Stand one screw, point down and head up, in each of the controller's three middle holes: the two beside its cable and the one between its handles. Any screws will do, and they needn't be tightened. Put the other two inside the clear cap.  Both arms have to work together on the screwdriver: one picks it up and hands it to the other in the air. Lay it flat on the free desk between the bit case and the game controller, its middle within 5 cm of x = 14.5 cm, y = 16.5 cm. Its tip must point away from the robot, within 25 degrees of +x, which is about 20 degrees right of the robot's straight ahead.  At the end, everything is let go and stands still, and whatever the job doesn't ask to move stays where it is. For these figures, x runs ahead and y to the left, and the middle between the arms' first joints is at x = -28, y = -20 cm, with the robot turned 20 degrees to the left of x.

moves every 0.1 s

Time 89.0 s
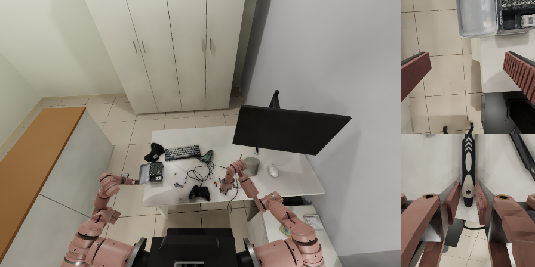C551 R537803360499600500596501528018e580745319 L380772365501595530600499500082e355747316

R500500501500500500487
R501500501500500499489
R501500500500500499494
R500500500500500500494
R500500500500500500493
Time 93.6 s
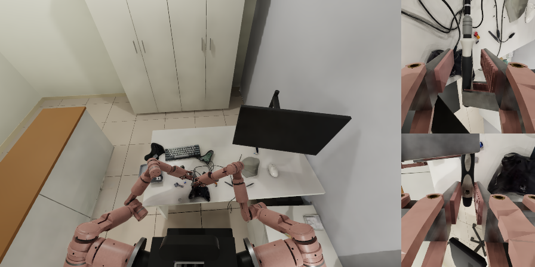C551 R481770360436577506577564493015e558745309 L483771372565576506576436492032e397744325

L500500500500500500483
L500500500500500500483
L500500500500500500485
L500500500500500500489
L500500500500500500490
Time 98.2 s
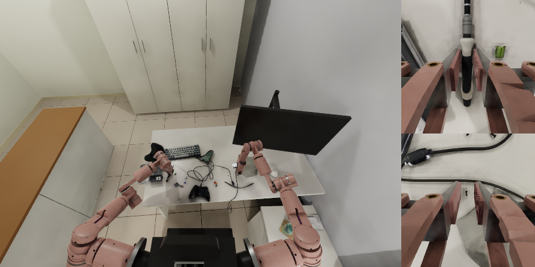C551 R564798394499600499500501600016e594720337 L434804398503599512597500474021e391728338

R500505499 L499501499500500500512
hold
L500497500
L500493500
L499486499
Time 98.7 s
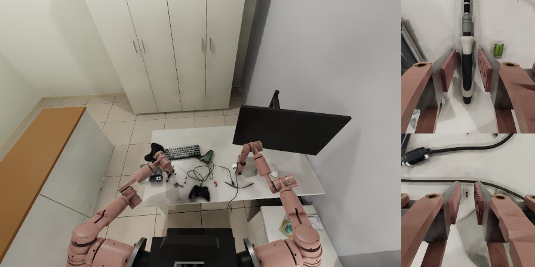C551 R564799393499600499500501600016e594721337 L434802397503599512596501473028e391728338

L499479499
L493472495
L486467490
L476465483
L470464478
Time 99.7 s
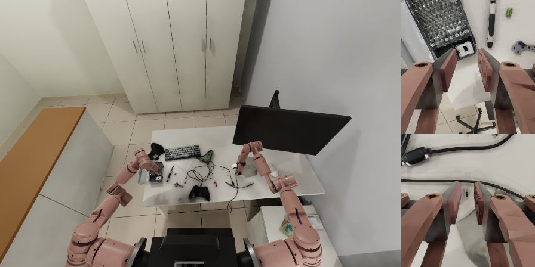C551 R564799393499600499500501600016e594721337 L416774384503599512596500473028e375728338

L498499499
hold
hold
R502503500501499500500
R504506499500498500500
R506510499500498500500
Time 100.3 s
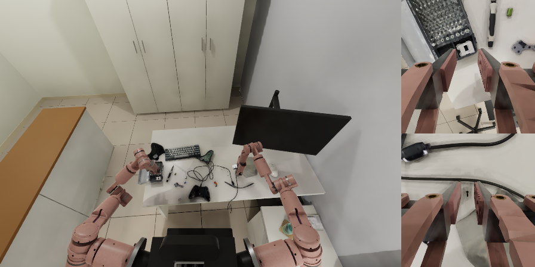C551 R564800393499600500498500600016e595722336 L415774383503599512596500473028e375728338

R506511499500498500500
R504508499
R501504500
R500502500
hold
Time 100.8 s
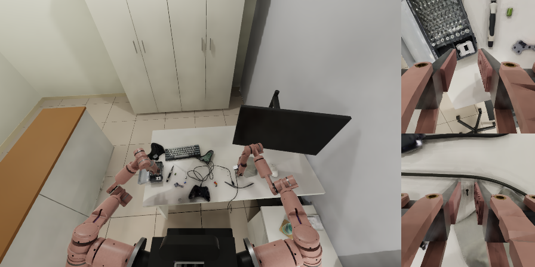C551 R566803393499600500496500600016e596723336 L415774383503599512596500473028e375728338

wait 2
R499502500500500500493
R498503499500500500493
R499504499500500500495
R500505500
R499504500
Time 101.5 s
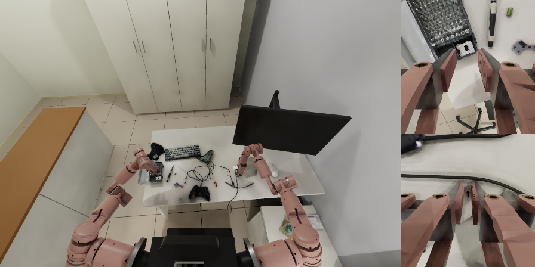C551 R566804393499600500496500600009e596724336 L415774383503599512596500473028e375728338

R499505500
R500504501
R500504501
R500500500
R500500500
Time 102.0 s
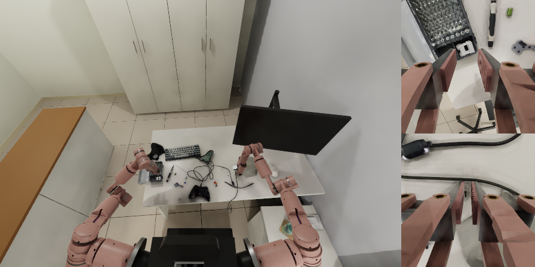C551 R565802392498600500496500600009e596724336 L415774383503599512596500473028e375728338

R500498501
R500496501
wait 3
R500500500
R500502499
R499503500
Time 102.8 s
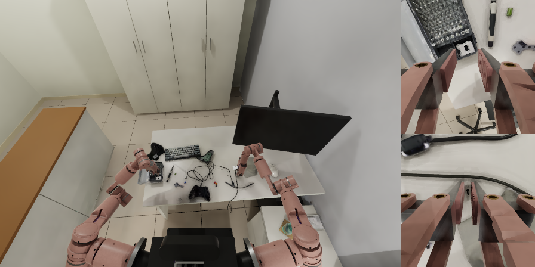C551 R566803392499600499496501600009e596724336 L415774383503599512596500473028e375728338

R499504500
R499504500
R500503500
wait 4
R500500499
R500501499
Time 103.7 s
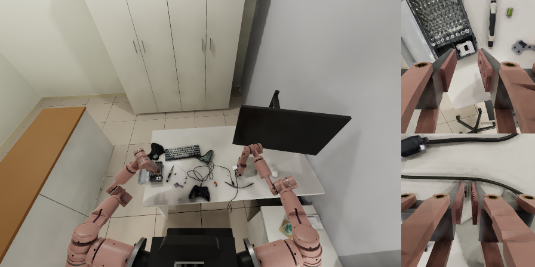C551 R565803392499600500496500600009e596724336 L415774383503599512596500473028e375728338

R500501499
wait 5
R500501500
hold
R500501499500499500495
R500501500500499500495
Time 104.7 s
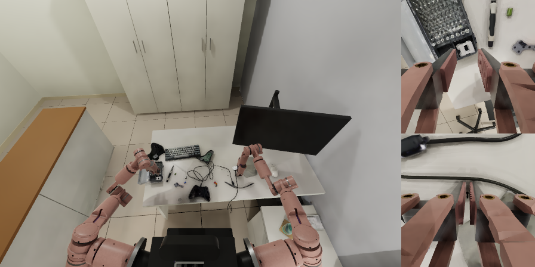C551 R565804392499600500495500600004e596724335 L415774383503599512596500473028e375728338

R500500500500500500495
hold
hold
hold
R500500500500500500509
hold
hold
hold
R500501500
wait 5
R500498500
R501495500
R502490501
R502487501
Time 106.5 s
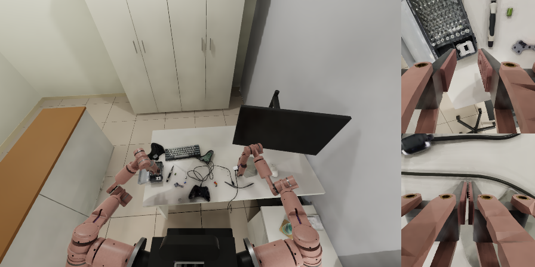C551 R566802391499600499495501600003e596724335 L415774383503599512596500473028e375728338

R501489501
R501492501
R501496500
hold
hold
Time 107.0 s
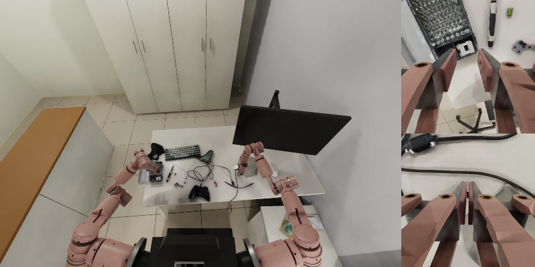C551 R566800391499600499495501600003e597723336 L415774383503599512596500473028e375728338

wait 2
R499496500500495500500
R499492500500489500500
R497486499501480500500
R495481497501472501500
R493476496504466501500
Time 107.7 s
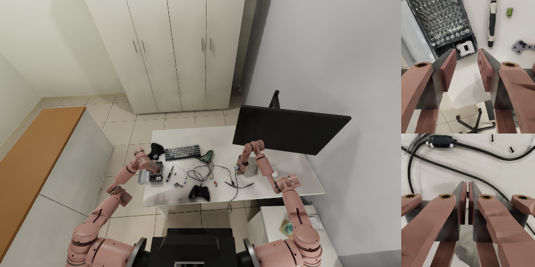C551 R564792390498600500460499591003e599721336 L415774383503599512596500473028e375728338

R491472496506463501500
R489475495509468502500
R487478493512474503500
R485485491512483503500
R484490490512492504500
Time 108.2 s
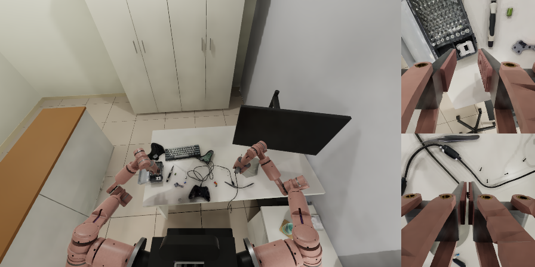C551 R556780387490598518423481561003e609723334 L415774383503599512596500473028e375728338

R483495490512496506500
R483500490511499506500
R483502489511500505500
R482501489511499506500
R482501489511499506500
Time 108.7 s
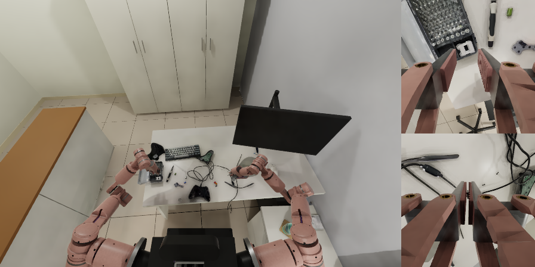C551 R547779382480591536424462553003e616731327 L415774383503599512596500473028e375728338

R483501489511500505500
R482500489511500506500
R482500489511500506500
R482501488511500506500
R481501488511499506500
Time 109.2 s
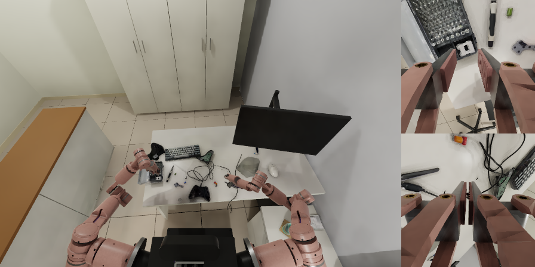C551 R537778378470576557431441542003e619741317 L415774383503599512596500473028e375728338

R481501488511500506500
R481501488511500506500e496524474
R481501487511499506500
R481501487511500506500
R481501488511500506500
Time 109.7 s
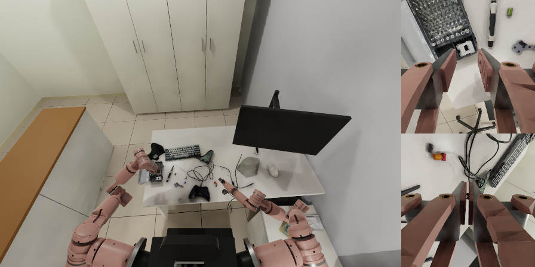C551 R527778373463558573438426527003e618753303 L415774383503599512596500473028e375728338

R481501487511500506500
R482502487510500506500
R481502487510500506500
R482502488508502510500
R481502487505504515500
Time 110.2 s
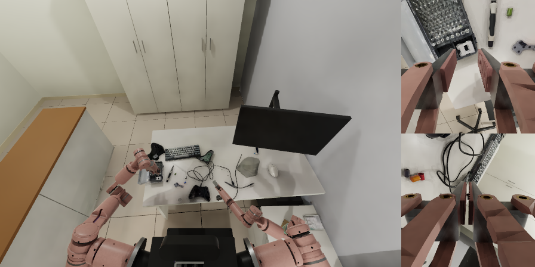C551 R516777368457536583452413513003e613762282 L415774383503599512596500473028e375728338

R482502487500507523500
R482502487495509529500
R483503488490510532500
R483503488486509534500
R483503489484509533500e471499464
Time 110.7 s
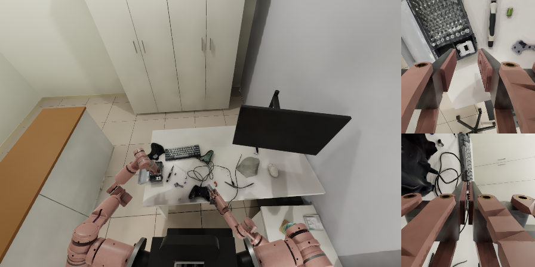C551 R507776362454522586505404527003e601766257 L415774383503599512596500473028e375728338

R483502489482509532500
R482502489482508533500
R483505490482509533500
R485510491482509532500
R487512492481509533500
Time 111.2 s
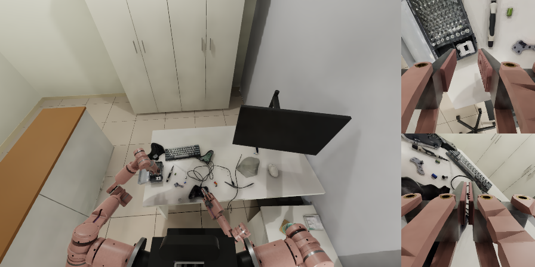C551 R497779356455521587568446549003e583761239 L415774383503599512596500473028e375728338

R490514493482509532500
R491514495483508531500
R494514496485507525500
R496512497489505519500
R497512499494503512500
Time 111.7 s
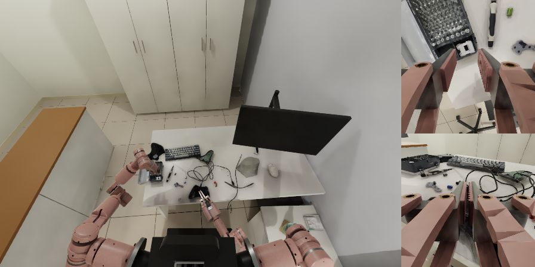C551 R493785354455522586588496547003e573756232 L415774383503599512596500473028e375728338

R499514501497502505500
R499511501
R499507501
R500504501
hold
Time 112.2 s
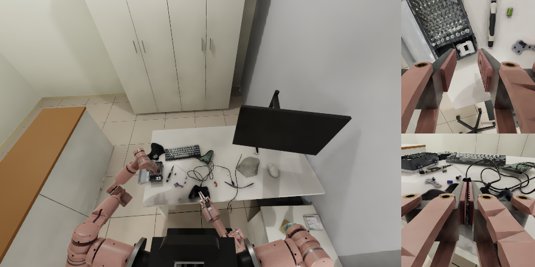C551 R492790354455522587589500546003e570755233 L415774383503599512596500473028e375728338

hold
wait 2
R500502500
R500504501
R499506502
R499507502
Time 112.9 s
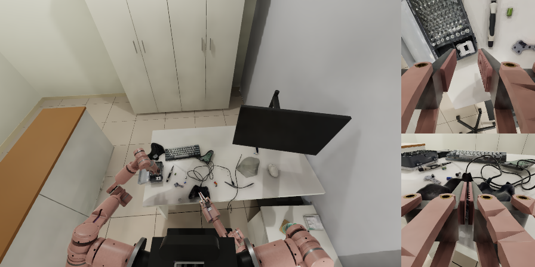C551 R492792354455523587589501546003e570755233 L415774383503599512596500473028e375728338

R500505501
R500504501
R500502501
hold
hold
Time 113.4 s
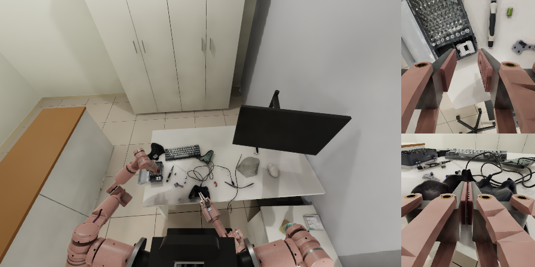C551 R492794355455523587589501546002e569756233 L415774383503599512596500473028e375728338

hold
R499499500
hold
R500499501
R500499501
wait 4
R500499500500500500514
R500500500500500500507
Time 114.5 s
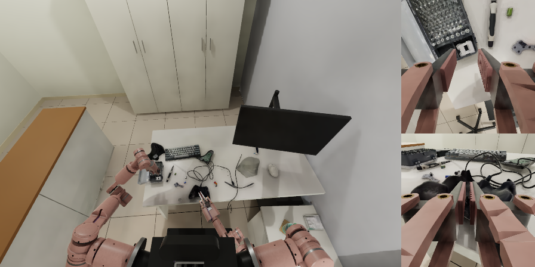C551 R492794355456523587589501546008e569756234 L415774383503599512596500473028e375728338

hold
hold
hold
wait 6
R500494499
R501489498
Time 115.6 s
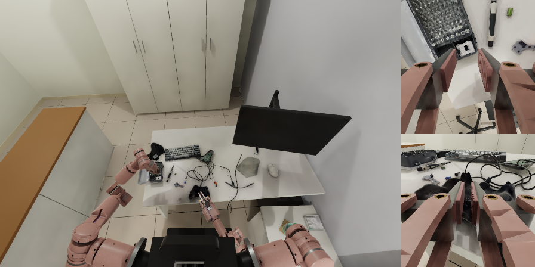C551 R492792355456523587589501546008e570756234 L415774383503599512596500473028e375728338

R503480498500499499500
R504473497500499497500
R509471501498498491500
R515473506496497486500
R520478515496493479508
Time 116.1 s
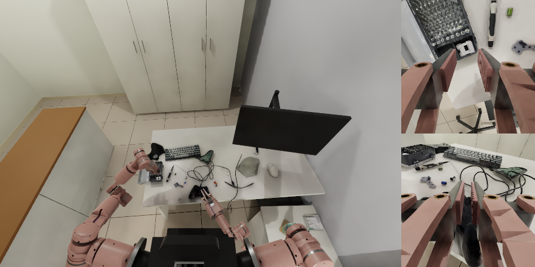C551 R498781356457536583586487550009e578760242 L415774383503599512596500473028e375728338

R525487521494490473508
R529490527492487470506
R531493530490484468500
R532493532490481470500
R532493533489480471500
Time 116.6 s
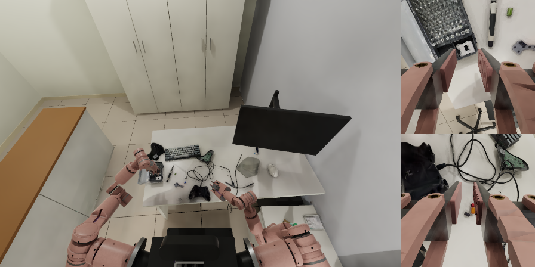C551 R513780367466571562553461575015e576764282 L415774383503599512596500473028e375728338

R534495533488478472500
R533494533486476475500
R534499532485475477500
R535502532484474478500
R534510528483475482500
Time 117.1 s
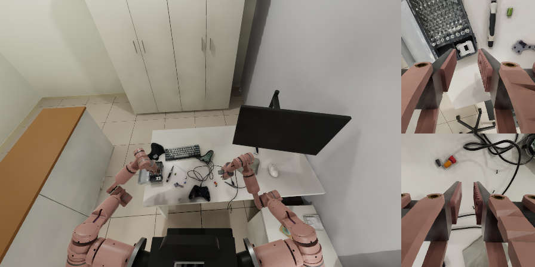C551 R533782383487597521487477597015e577739324 L415774383503599512596500473028e375728338

R531516526484477486500
R525523519487483490500
R518526515490488493500
R511526508493493496500
R505521503497497498500
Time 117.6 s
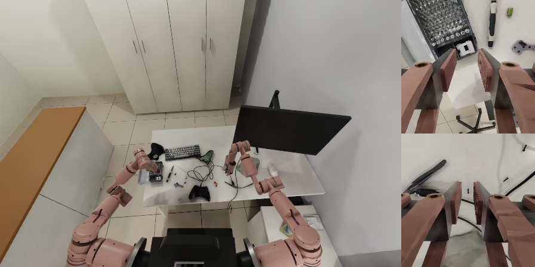C551 R544795391499600500461500592015e575720335 L415774383503599512596500473028e375728338

R503516501
R501511500
R500505500
hold
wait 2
R502504501
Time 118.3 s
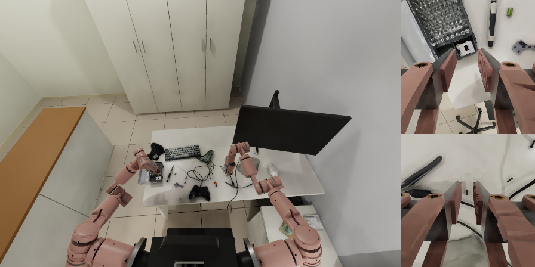C551 R544798392499600500460500592015e574720335 L415774383503599512596500473028e375728338

R504507501
R505509501
R505511501
R503508500
R501505500
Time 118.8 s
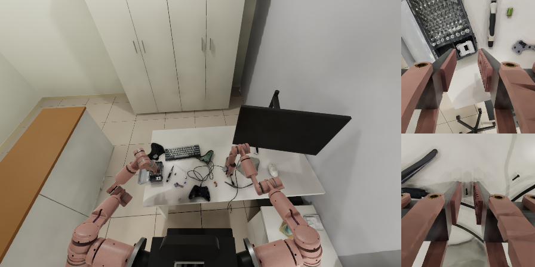C551 R546802393499600500460500592015e575721335 L415774383503599512596500473028e375728338

R500502500
hold
hold
hold
R500502500500500500495
R500504499500500500495
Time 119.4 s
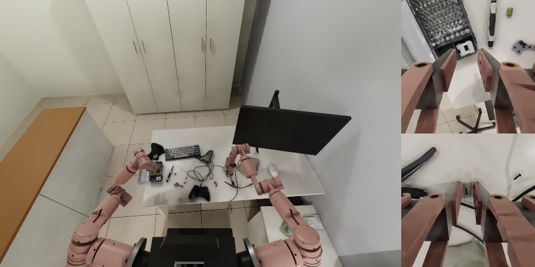C551 R546803393499600500460500592014e575721335 L415774383503599512596500473028e375728338

R500504499500500500495
R500503500
hold
hold
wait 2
R500500499500500500495
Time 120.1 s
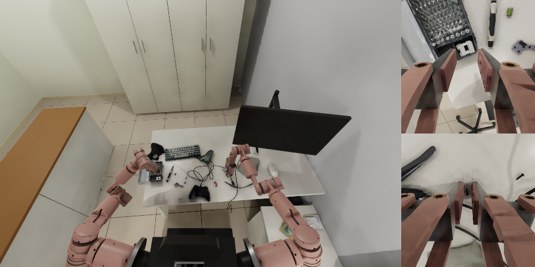C551 R546804393499600500460500592008e575722335 L415774383503599512596500473028e375728338

R500500500500500500495
R500500500500500500495
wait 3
R500497500500500500509
R500494500
R500491500
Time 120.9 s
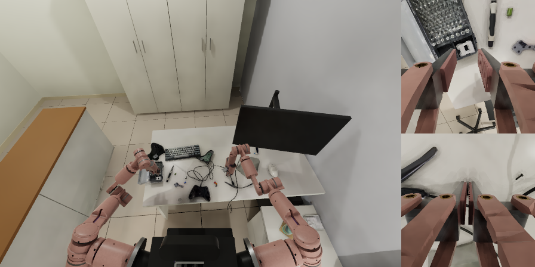C551 R546803392499600500460500592003e575722335 L415774383503599512596500473028e375728338

R500489500
R500490501
R500492501
R500496500
hold
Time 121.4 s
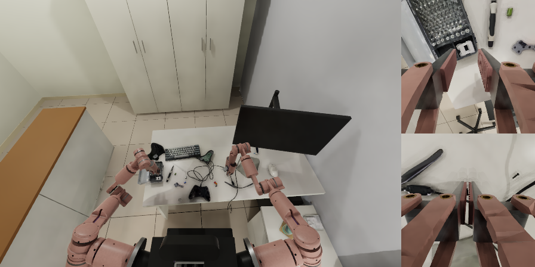C551 R546800392499600499460500591003e575721335 L415774383503599512596500473028e375728338

hold
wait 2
R500494500
R500489500
R493479497500500501500
R487471494
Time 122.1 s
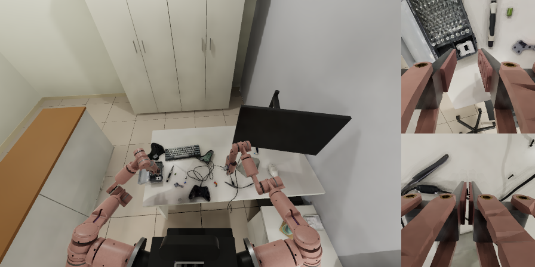C551 R545793391499600499460501592003e575721335 L415774383503599512596500473028e375728338

R474471488502499502500
R464474482502498504500
R453484476502497505500
R445492472503497505500
R441497468503497505500
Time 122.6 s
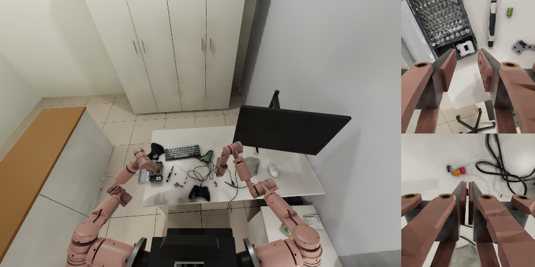C551 R521783380491600504457492590003e566723331 L415774383503599512596500473028e375728338

R440500468503497505500
R440500468503497505500
R440500467503498505500
R440500467503498505500
R440500467503497505500
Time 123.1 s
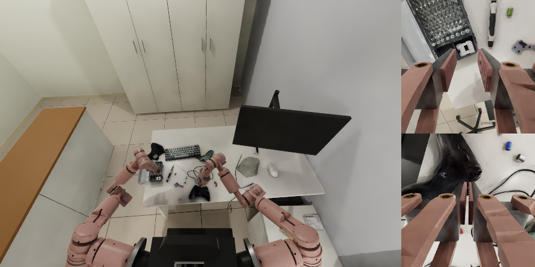C551 R489782364481598510455483588003e551727320 L415774383503599512596500473028e375728338

R444504469503497504500
R449509471503497504500
R460514477502498503500e487497488
R470519482501499502500e492498492
R483518489
